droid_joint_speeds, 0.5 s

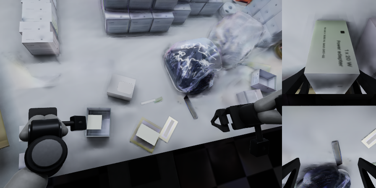R joints -4 73 -7 -141 -24 -51 -91, 301 -179 139, -1 1 -100, 0 100 1, 89. L joints -9 81 -28 -126 -41 35 -77, 372 402 62, 0 36 -93, -100 1 0, 54. Camera 295 210 608, 27 -24 -93, -18 -96 19

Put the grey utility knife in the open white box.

[0.00, 0.00, 0.00, 0.00, 0.00, 0.00, 0.00, 0.01, -0.18, 0.39, 0.08, -0.12, 0.57, -0.14, 0.12, 0.25]
